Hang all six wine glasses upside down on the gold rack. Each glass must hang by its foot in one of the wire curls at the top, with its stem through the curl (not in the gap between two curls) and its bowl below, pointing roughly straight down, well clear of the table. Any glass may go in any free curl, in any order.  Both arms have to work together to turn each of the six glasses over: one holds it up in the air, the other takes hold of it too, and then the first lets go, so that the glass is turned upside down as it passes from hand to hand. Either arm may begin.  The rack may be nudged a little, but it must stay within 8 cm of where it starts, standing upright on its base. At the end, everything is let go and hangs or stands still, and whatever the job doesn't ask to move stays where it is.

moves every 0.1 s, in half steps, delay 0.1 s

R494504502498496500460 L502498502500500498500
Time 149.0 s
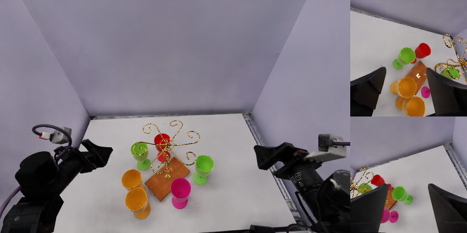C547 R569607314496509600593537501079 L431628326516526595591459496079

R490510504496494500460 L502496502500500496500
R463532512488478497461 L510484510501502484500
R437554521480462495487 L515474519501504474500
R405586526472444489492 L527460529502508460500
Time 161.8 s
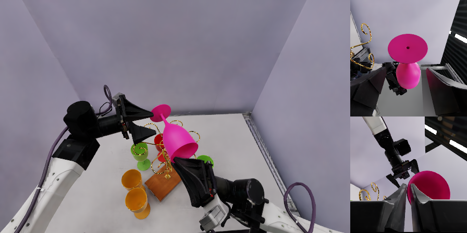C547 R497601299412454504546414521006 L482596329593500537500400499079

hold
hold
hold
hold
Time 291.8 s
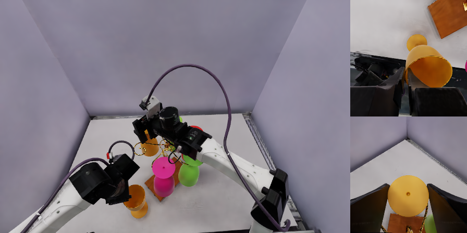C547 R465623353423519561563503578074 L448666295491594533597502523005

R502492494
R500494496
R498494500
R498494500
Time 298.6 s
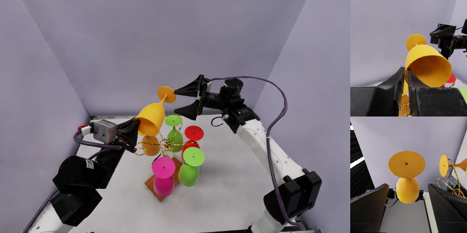C547 R498595357404498529497600497078 L467593334534464587593500463005

R508492506 L506502496500502500496
R506486498 L519502489500508502496
R504482492 L527502483500510500496
R504480492 L537500476500514500496
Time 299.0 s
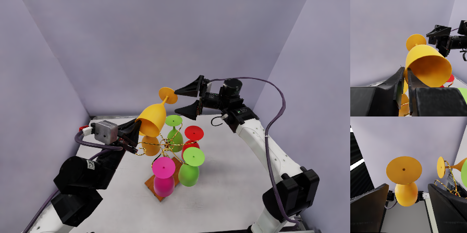C547 R499597358405499530498600495078 L469593332537465586592500461005

R504480492 L541500472500516500496
R502482492 L533498475500514500496
R502492494 L525498479502512500496
R502498496 L515498487502506500496
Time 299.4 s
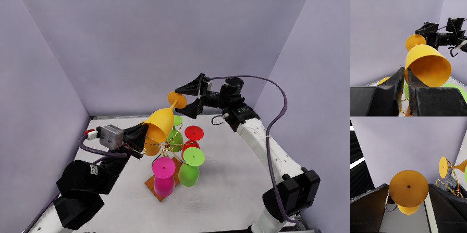C547 R499595358405498530497600497078 L475594329543465583589500454005

R502498496 L510498490
R500496496 L506498494
R500496498 L500496498
R500496498 L498496500
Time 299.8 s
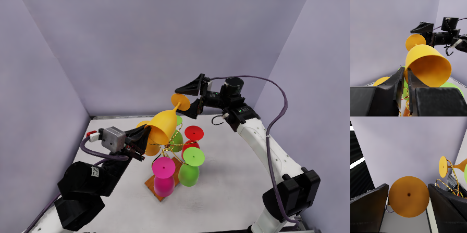C547 R499595358404498529497600496078 L477594327545465582588500452005

R500496498
R500498498500500500484
R500498498500500500484
R500498498502500500488
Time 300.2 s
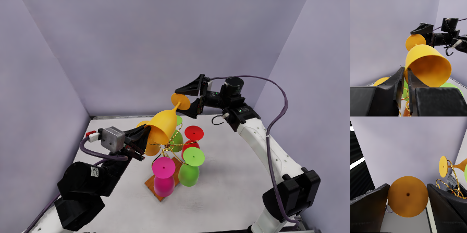C547 R499595358404498529497600496074 L477593327545464582588499452005

R500498498502500500489
R500498498502500500489
R500498498502500500489
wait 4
L500500500500500502524
L500500500500500502524
L500500500500502500521
hold
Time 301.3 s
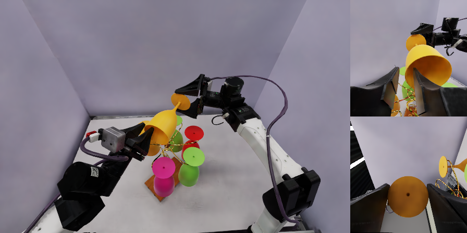C547 R499595358404498529497600497074 L476593327545464582588501452028

hold
hold
hold
L498500496
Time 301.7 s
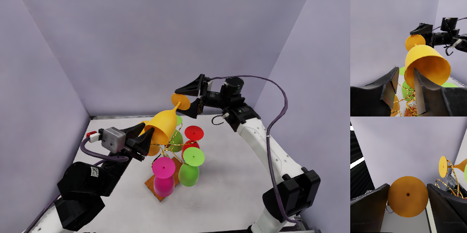C547 R499595358404498529497600497074 L477593327546464581587501452028

L496500492
L483502471
L474504453
L468508447
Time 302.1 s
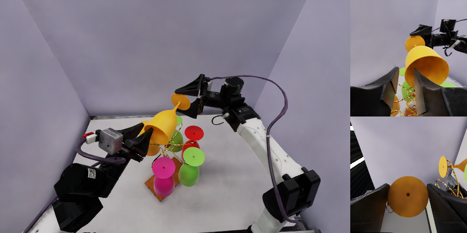C547 R499595358404498529497600497074 L475592324546462581587500451028

L470510451494498502500
R492500500506504498490 L463512472486498495500
R486500499510506496490 L456512488480500489500
R463502484522510493490 L434506503471498475540
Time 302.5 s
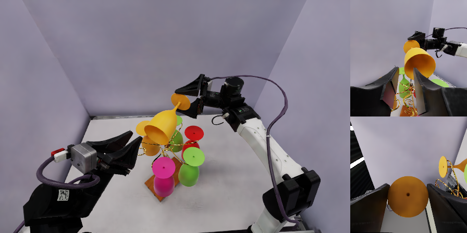C547 R499595358405498530498600499074 L469589315545459579585495448028

R439504469532514489490 L410488508466498460540
R405506432537512486490 L397480519466490462538
R386512407537510484490 L399480530465486470512
R380522397541510480490 L416514538462484496508
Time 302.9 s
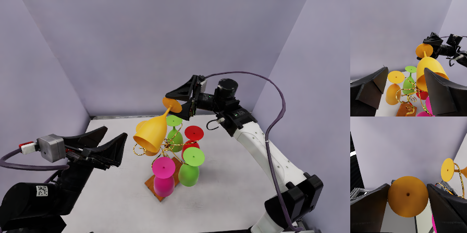C547 R484591343404496529501598520074 L447584319526463589589474464078

R382532401547514478490 L432548547457484518500
R395548419557518472490 L448576550454490536500
R407560436565522469490 L452590548454492542500
R424570461576522465490 L456584536458498542500
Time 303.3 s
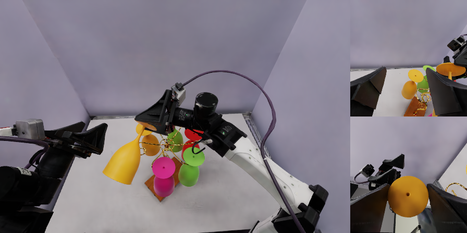C547 R469593325404495526508590543074 L436591326517480596595478478078

R437574473582524464490 L461570524464502540500
R451578486586522462490 L467554517470506537500
R458578490588520460490 L469546515475506533500
R466574495588516460490 L469544515477508527500
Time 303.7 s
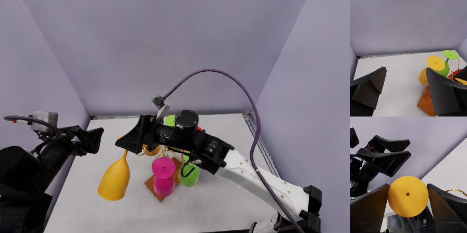C547 R459602317404500530523565573074 L428601330517499599598491483078

R470572497590516458490 L469542515479508523500
R476568501584514460490 L471534513481508519500
R480566503578512461490 L478528509483508517500
R486550509559510471490 L486514505489508514500
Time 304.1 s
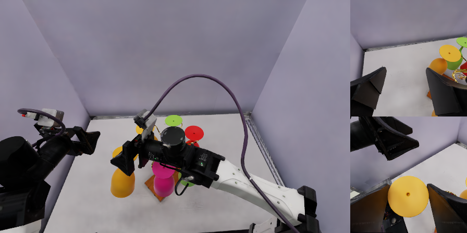C547 R455612313406507533533523591074 L422609333518513598598498482078

R489538516545510478490 L492506502494506510500
R491526516529508487490 L496498498498506508500
R491520514516506493490 L500492496500504506500
R490522508508504496490 L498490496
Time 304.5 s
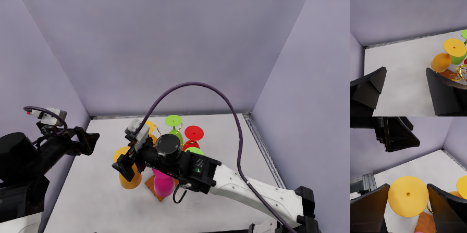C547 R455614314407508536536508593074 L421610333520515597598500480078

R488520505504504496490 L498490498
R488520503 L498490498
R488518503 L498492500
R488518503 L498496500
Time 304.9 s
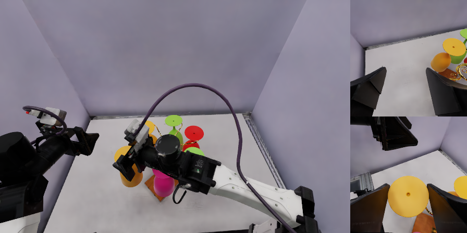C547 R455614314407507537537506593074 L421609333521515597598501479078

R490520504
R492520504
R494516502
R498506500
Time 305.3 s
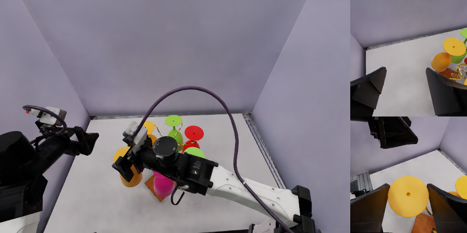C547 R454616315408509538538505592074 L421609333521515597598501479078

hold
R502496498
R500496498
R502496498
R502496498
R500496498
R502496500
R502496500
R500496500
R500496498
R504496500
R508494500502500502490
R520494505502502506490
R534492509502504508490
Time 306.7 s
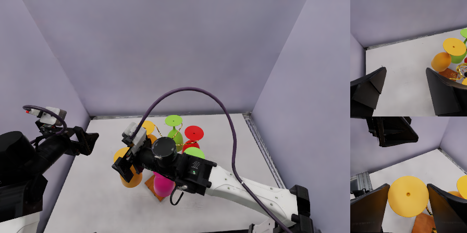C547 R454617315408509538538505592074 L421609333521515597598501479078

R548488512502506510490
R556472512503506514490
R559466519503508516490
R559468521501508514490
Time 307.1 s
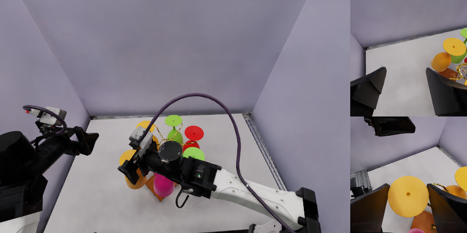C547 R460619315409507540540505591074 L421609333521515597598501479078

R555478522497508512490
R553490522496508508490
R547494524494508506490
R543492526494508504490
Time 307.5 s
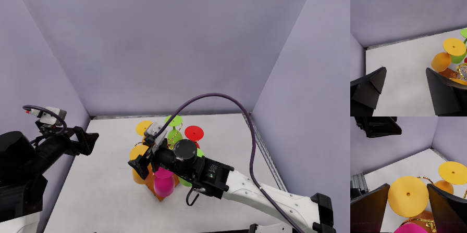C547 R468618319411504545545507589074 L421609333521515597598501479078

R533492531494508504490
R526498535492508502490
R518502537492508500490
R512502537492508498490
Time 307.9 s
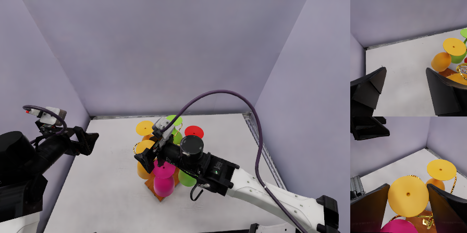C547 R472617325413503550550508586074 L421609333521515597598501479078

R503502534492506498490
R494502536492504496490
R483502533492502496490
R477500529492500496490
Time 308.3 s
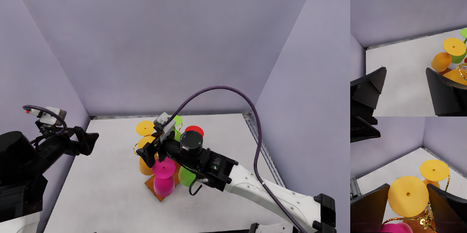C547 R471617329415505552552509585074 L421609333521515597598501479078

R469500521492498496490
R465500514494496494490
R464500508494496494490
R466502506494496494490
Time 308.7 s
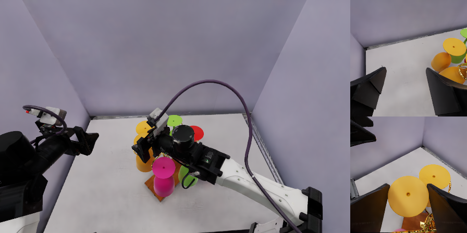C547 R466617332415507552552509585074 L421609333521515597598501479078

R468504501496494494490
R470504493496494494490
R475502487498494494490
R477500485498492494490
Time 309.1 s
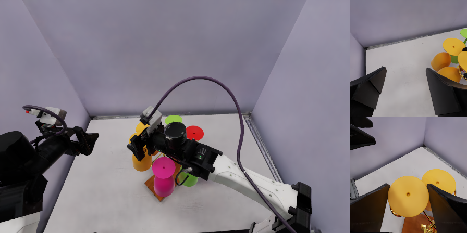C547 R462617332414509550551509586074 L421609333521515597598501479078

R485496481500494494490
R489494481500494494490
R493498480500494494490
R497502480500494494490
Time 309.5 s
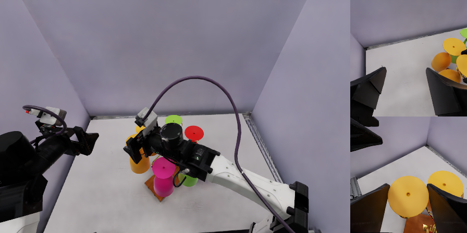C547 R460617329413511548549508587074 L421609333521515597598501479078

R501502480502496494490
R505500480502496494490
R509498480502496494490
R515498483502498494490
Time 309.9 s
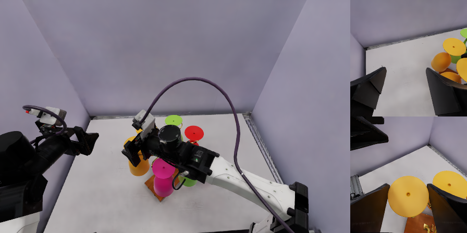C547 R459618327412512546547507588074 L421609333521515597598502479078

R519496485502498494490
R523494485
R521502487
R517510489
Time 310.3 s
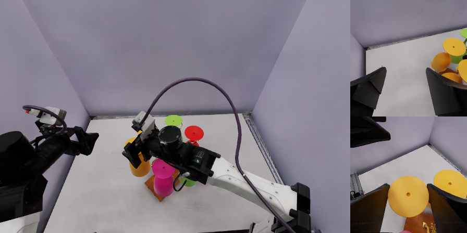C547 R460617326412512546547505588074 L421609333521515597598502479078

R512520493
R508520494
R506510494
R506494496
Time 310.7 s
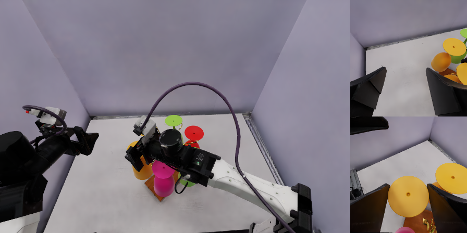C547 R461622326412515546547505588074 L421609333521515597598502479078

R508492494
R508492494
R508492494
R508492494
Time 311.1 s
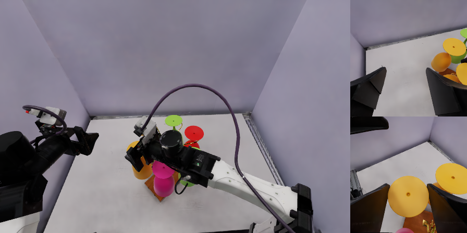C547 R461622326412514546547505588074 L421609333521515597598502479078

R508492494
R506492496
R504494496
R502496498
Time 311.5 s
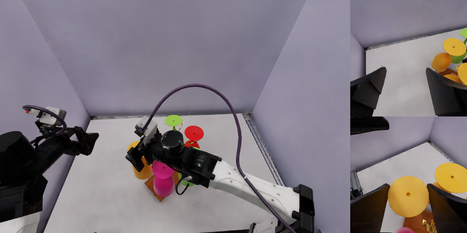C547 R462621325412513546547505588074 L421609333521515597598502479078

hold
hold
hold
R500502500500500498514
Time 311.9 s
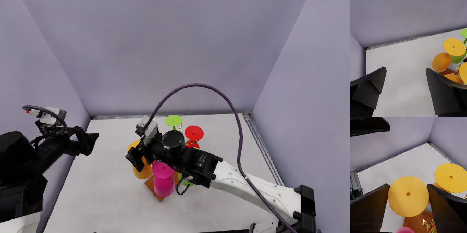C547 R462621325412513546547505588074 L421609333521515597598502479078

R500502500500500498506
R500502500500500498505
hold
hold
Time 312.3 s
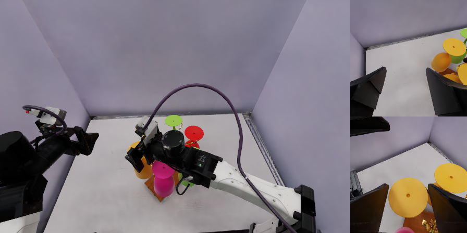C547 R462621325412513546546504588078 L421609333521515597598502479078

hold
hold
hold
R500492500
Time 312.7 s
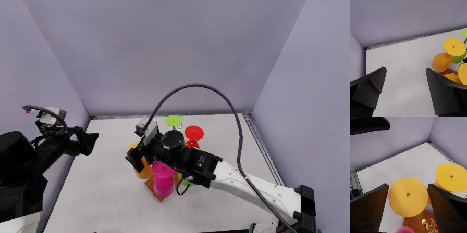C547 R462622325412514546546504588078 L421609333521515597598502479078

R500484500
R500464500
R500446500
R516444505
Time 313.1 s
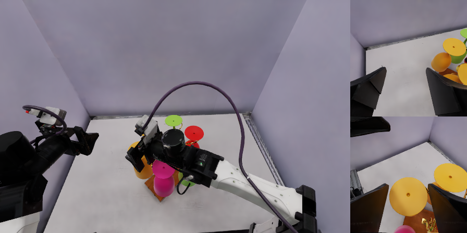C547 R462617325412513546546504588078 L421609333521515597598502479078

R532460509
R577480517496504496500
R619478523494504496500
R661470531496510500500
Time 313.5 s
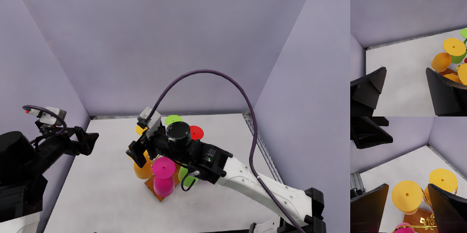C547 R470610326413513547548504588078 L421609333521515597598502479078

R677474528494512500500
R673500522492514496500
R665526523488516491500
R659546525484520489500
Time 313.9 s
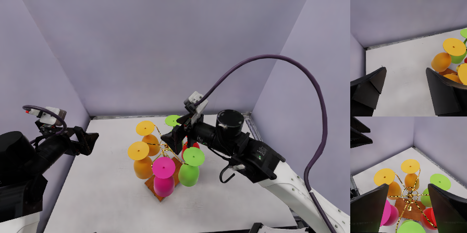C547 R504600332420508560560505580078 L421609333521515597598502479078

R657552525484524489500
R657548523486530491500
R657544521488534493500
R659542521490540494500
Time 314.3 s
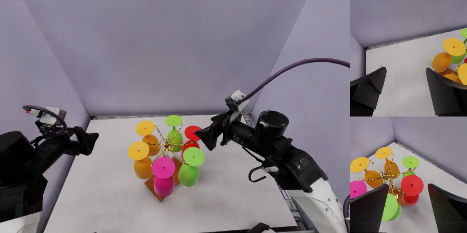C547 R529602335433510573574505567078 L421609333521515597598502479078

R657542521490542496500
R651544523490544496500
R643544522490544496500
R613542519490534498500
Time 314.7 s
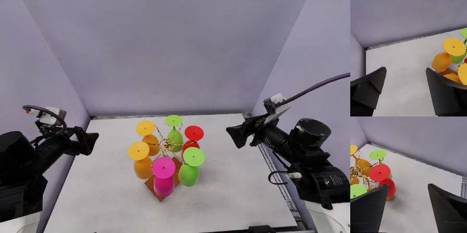C547 R556603337457510590590503543078 L421609333521515597598502479078

R589538518492526498500
R549534514492512500500
R523528513492504500500
R507526514492498502500
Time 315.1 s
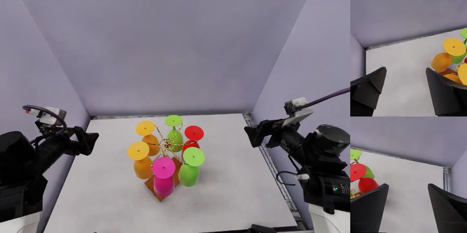C547 R567604336470510595595501530078 L421609333521515597598502479078

R503526514492498502500
R503526514492498502500
R503526514492498502500
R505526514492500504500
R503524514492500504500
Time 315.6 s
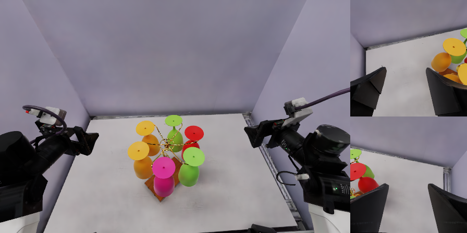C547 R567605337468510594595501532078 L421609333521515597598502479078

R503518512494500502500
R504508508
hold
R500496498
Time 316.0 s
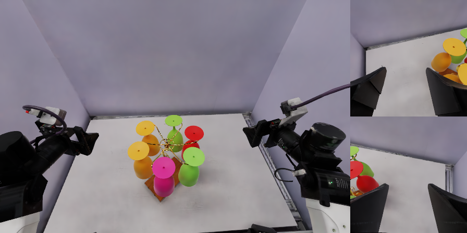C547 R567608339468514594595503531078 L421609333521515597598502479078

R498494496
R498496498
hold
hold
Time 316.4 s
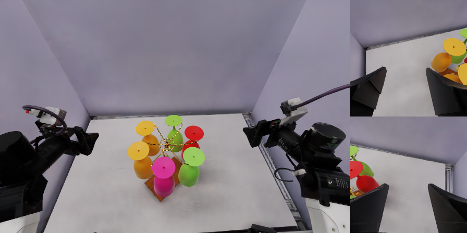C547 R567608339468514594595503532078 L421609333521515597598502479078

hold
hold
hold
hold
